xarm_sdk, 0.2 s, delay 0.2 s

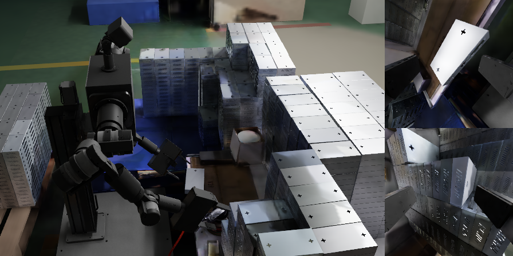R 364 -546 327, 84 12 -53, 53 7 85, 85. L 291 8 92, 72 -11 -68, -65 -44 -62, 86. Camera 132 -1553 1416, 11 82 -56, 99 -13 0
right.set_servo_cartesian([364.3, -546.1, 327.2, 122.1, -0.2, 98.2])
right.set_gripper_position(844)
left.set_servo_cartesian([291.3, 7.7, 92.2, -137.6, -23.0, -75.6])
left.set_gripper_position(850)

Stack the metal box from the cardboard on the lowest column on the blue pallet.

right.set_servo_cartesian([362.5, -546.4, 324.7, 122.3, -0.1, 98.1])
right.set_gripper_position(850)
left.set_servo_cartesian([272.7, 10.6, 42.0, -120.5, -4.4, -97.2])
